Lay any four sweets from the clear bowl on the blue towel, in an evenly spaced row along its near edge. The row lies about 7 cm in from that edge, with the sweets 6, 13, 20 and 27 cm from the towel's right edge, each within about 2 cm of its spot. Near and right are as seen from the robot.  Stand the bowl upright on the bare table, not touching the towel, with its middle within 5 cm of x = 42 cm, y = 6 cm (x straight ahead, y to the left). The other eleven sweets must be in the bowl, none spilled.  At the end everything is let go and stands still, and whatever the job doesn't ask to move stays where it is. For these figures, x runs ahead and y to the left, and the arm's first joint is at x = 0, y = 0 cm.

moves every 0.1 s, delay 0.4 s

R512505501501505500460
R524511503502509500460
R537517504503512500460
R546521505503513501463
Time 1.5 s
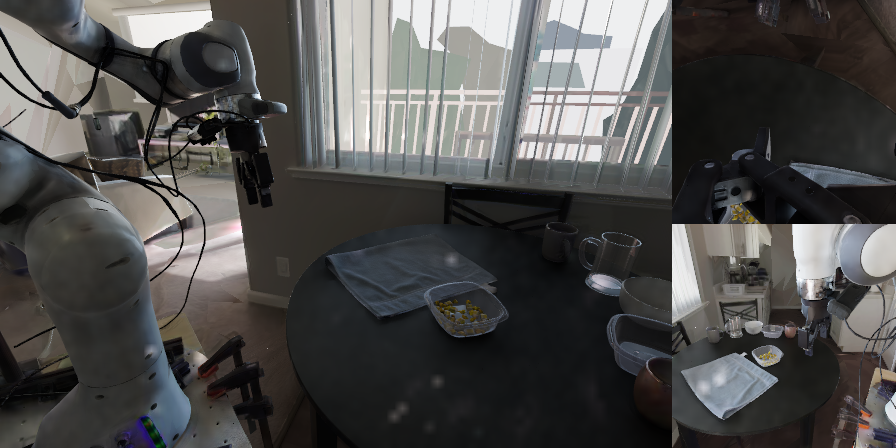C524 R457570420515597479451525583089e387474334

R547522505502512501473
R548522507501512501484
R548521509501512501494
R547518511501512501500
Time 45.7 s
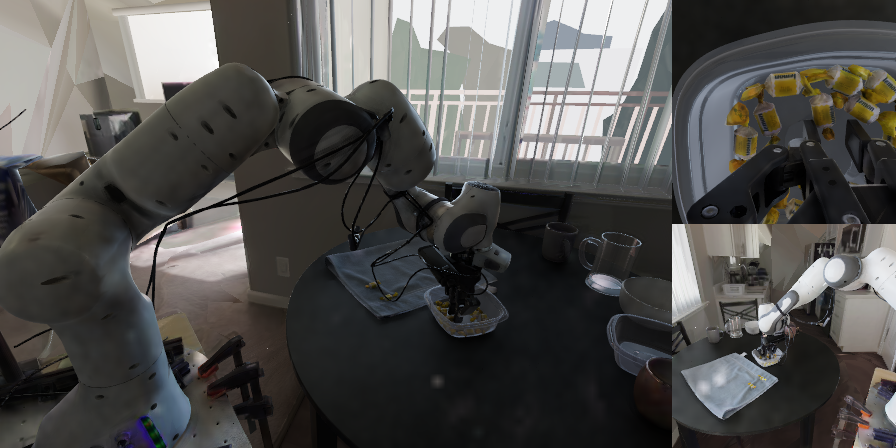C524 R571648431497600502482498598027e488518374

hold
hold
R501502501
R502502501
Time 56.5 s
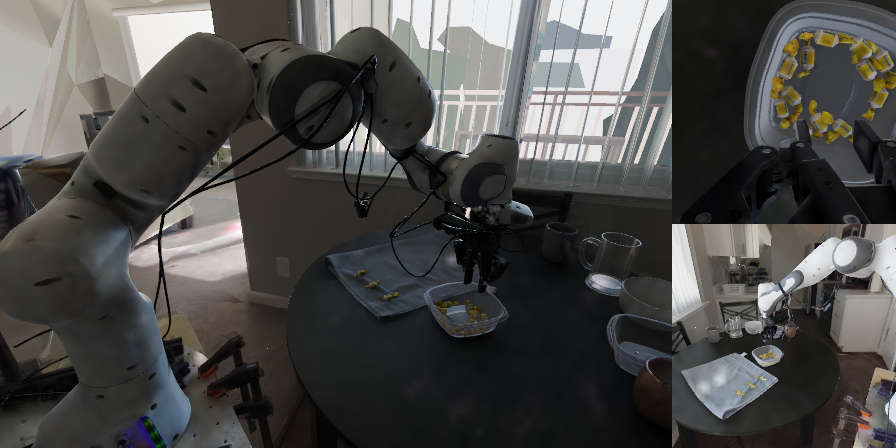C524 R578622427501600499451501587038e484507370

hold
hold
hold
hold
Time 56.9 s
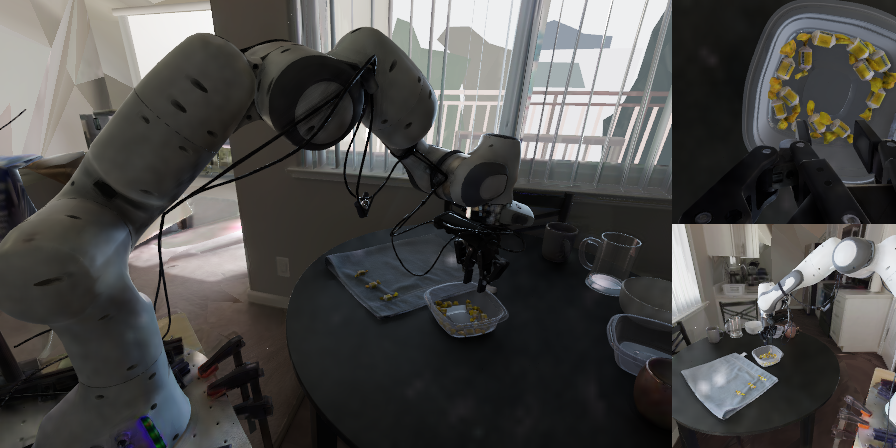C524 R577622427500600500452500588038e484507370

hold
R500512502500501500481
R501525503500501500481
R502538504500501500484
R504547506500500499495
R507539506
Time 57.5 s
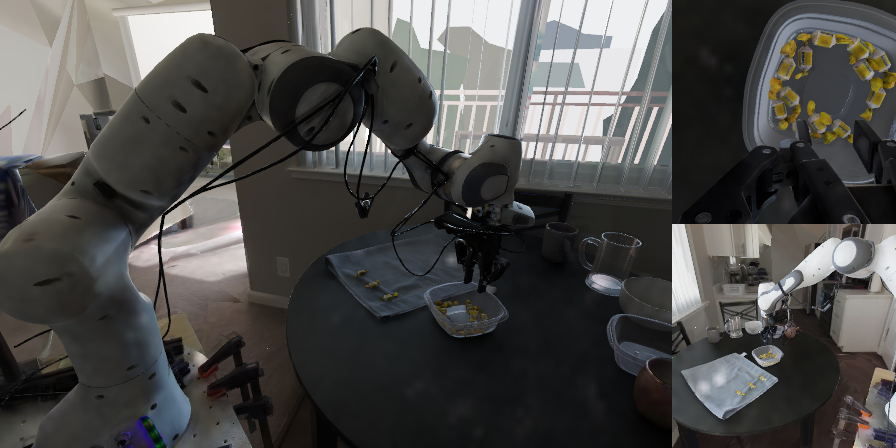C524 R577622427499600500452499588035e484509370

R508535505
R509529504499500497500
R509520502499500496500
R509517502499500496500
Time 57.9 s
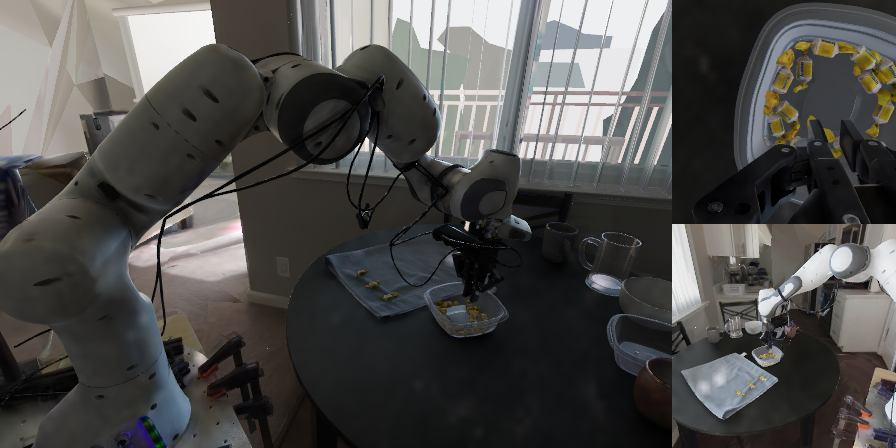C524 R576633427496600501452497588019e487513371

R509515502499499496500
R508515501499499496500
R508516501499499495500
R508513501498499495500
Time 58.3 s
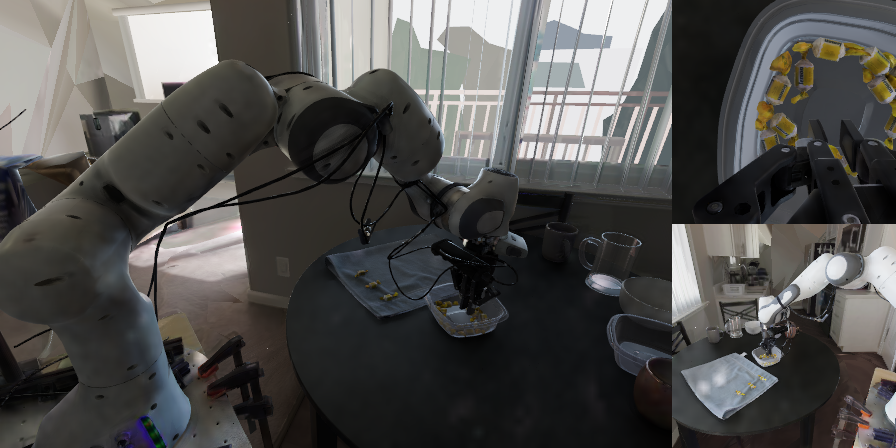C524 R576641428495600502453496588019e489518372

R507511501498499495500
R507510501498499496500
R507508500498499496500
R507507499498499496500
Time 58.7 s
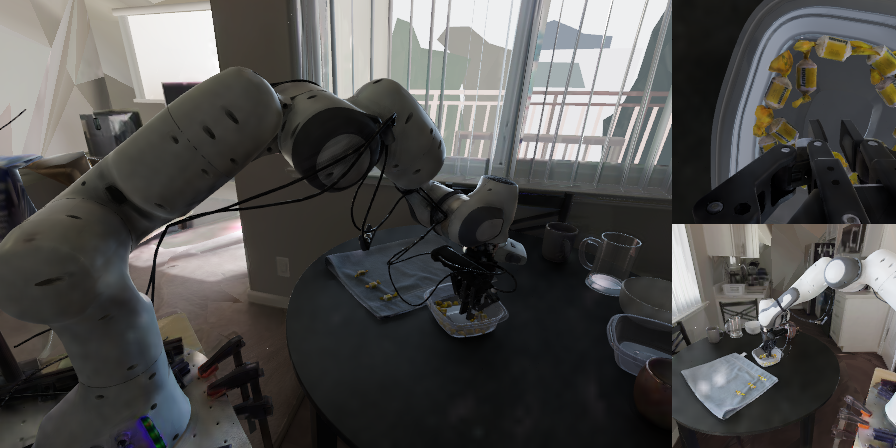C524 R576645428495600502453496588019e490521372

R508505500498499495500
R509503501498499495500
R510502502498499495500
R510502502498499496500
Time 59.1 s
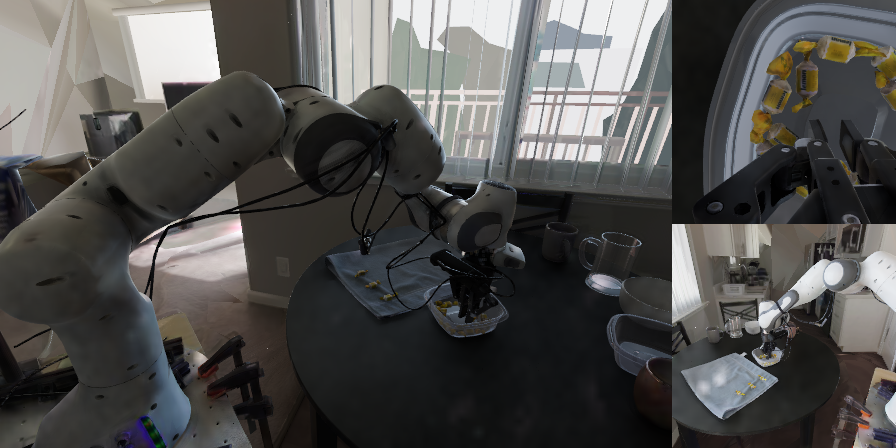C524 R576647428495600502453496588019e490522373

R510502502498499496500
R509502501498499496500
R508502500498499496500
R507502499498499497500
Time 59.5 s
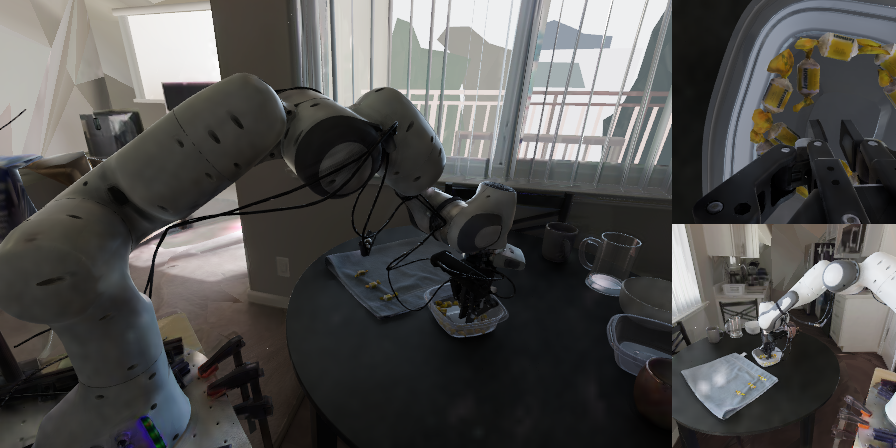C524 R577647428496600502453496588019e490523373

R506501499498499497500
R505501499498499497500
R505501499498499497500
R504501499498499497500
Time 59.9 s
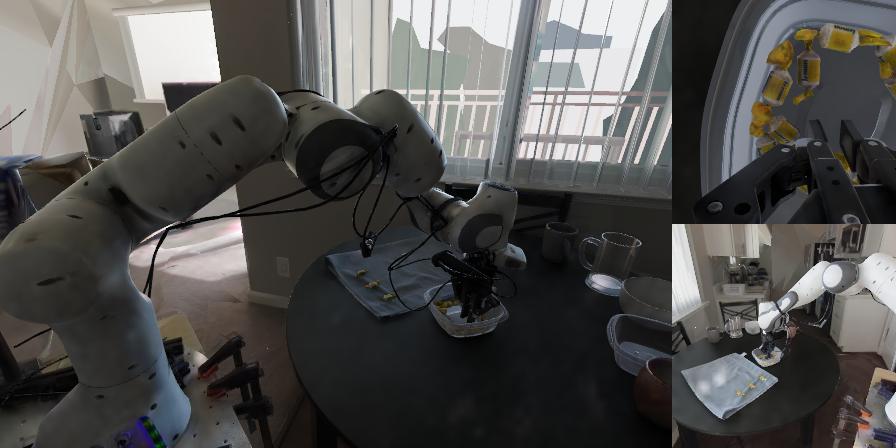C524 R578647429496600502453496588019e490524373

R503501500498500497500
R502501501
hold
hold
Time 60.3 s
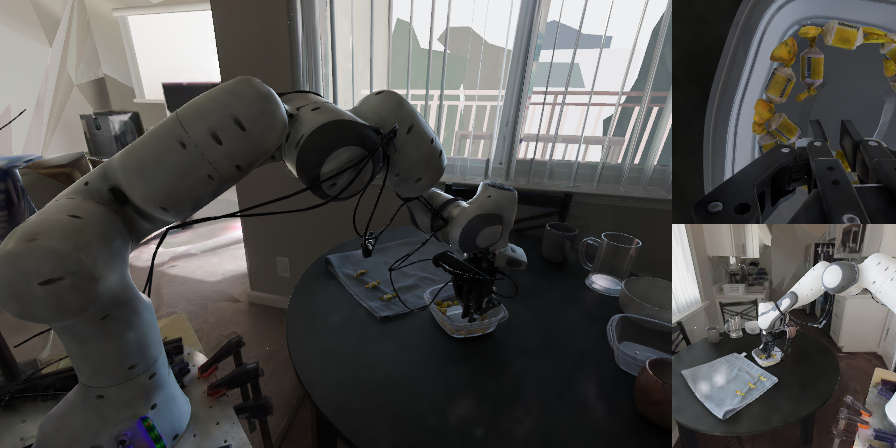C524 R578647428497600501452498588019e490524374

hold
hold
hold
hold
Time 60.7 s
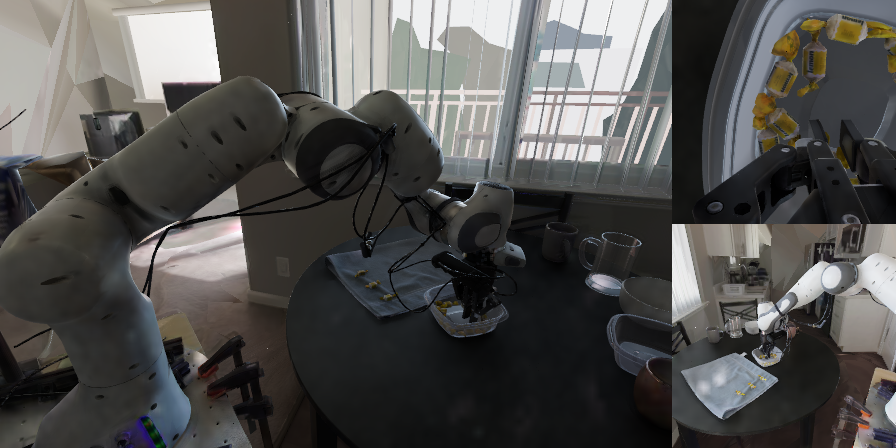C524 R579648429499600500452500588019e490524374

hold
R498500499501500501481
R498500499501500501481
R497500498500500501484
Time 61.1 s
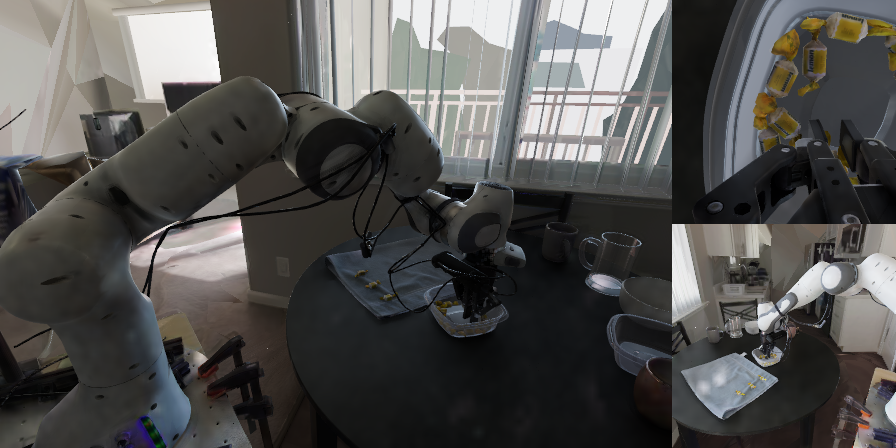C524 R579648429500600500453500588019e490524374

R497500498501500501493
R495492498501500501493
R494485497501500501493
R491469496
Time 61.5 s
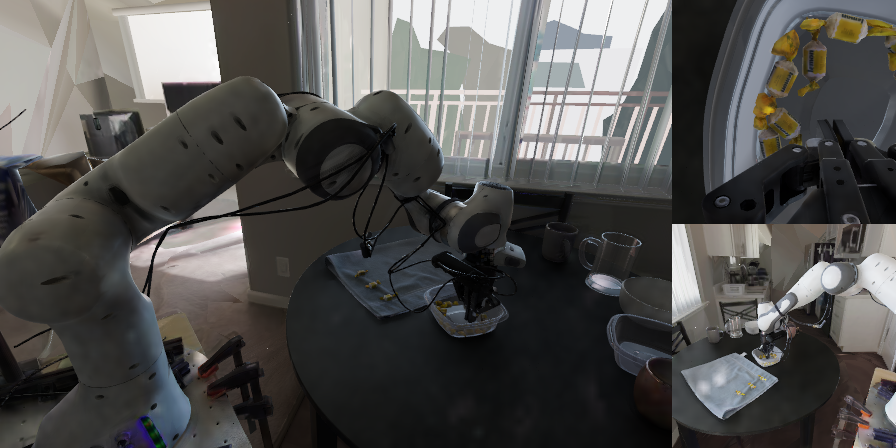C524 R579648429499600500453500588007e490524374

R488454495
R485442495
R481436493
R478443492
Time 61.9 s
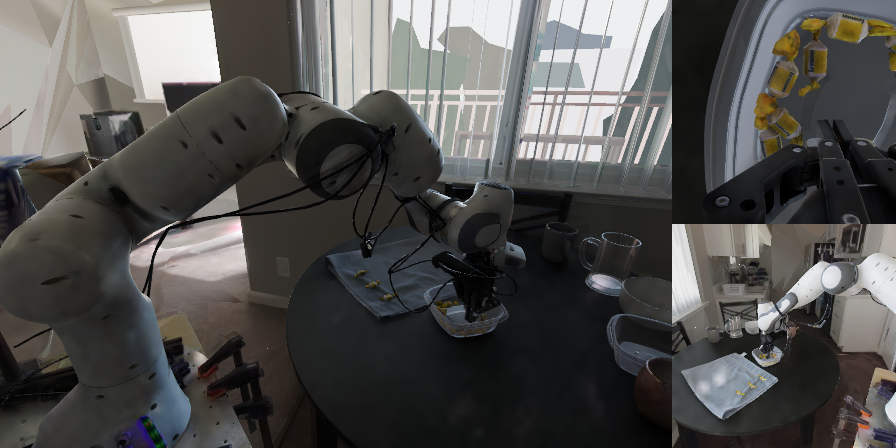C524 R579647428500600500453500588007e489522374

R476452492500500504493
R478469494500500504493
R480482495500500504493
R483491496500500504493
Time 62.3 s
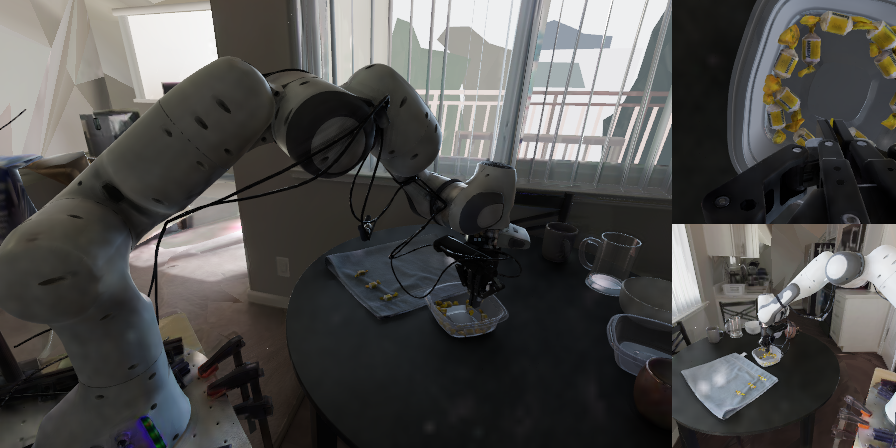C524 R580632428502600501452501588007e487515372

R485495497500500504493
R487494498501501504493
R489493498501501504493
R491492498501500503493
